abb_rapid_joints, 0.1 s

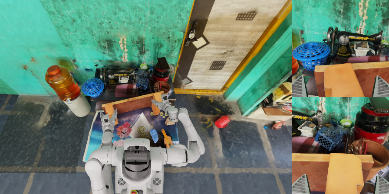R joints -42 -40 0 -136 103 -72 -62, 544 -172 278, 74 21 -64, 28 -96 1, 117. L joints 98 -4 5 -168 2 54 10, 421 261 276, 90 15 -41, 16 -99 0, 118. Camera -163 -19 1507, 51 -3 -86, -1 -100 3
T_ROB_R: MoveAbsJ [-42.4,-40.4,0.1,-136.3,103.2,-72.4,-61.9], vmax, fine, tool0;
T_ROB_R: g_MoveTo 116.8;
T_ROB_L: MoveAbsJ [98.2,-3.7,5.2,-167.6,2.3,53.6,10.3], vmax, fine, tool0;
T_ROB_L: g_MoveTo 118.4;

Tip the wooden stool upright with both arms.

T_ROB_R: MoveAbsJ [-39.1,-45.9,-3.9,-134.9,106.3,-66.9,-62.4], vmax, fine, tool0;
T_ROB_R: g_MoveTo 118.1;
T_ROB_L: MoveAbsJ [97.2,-3.9,5.6,-167.1,2.5,54.1,10.9], vmax, fine, tool0;
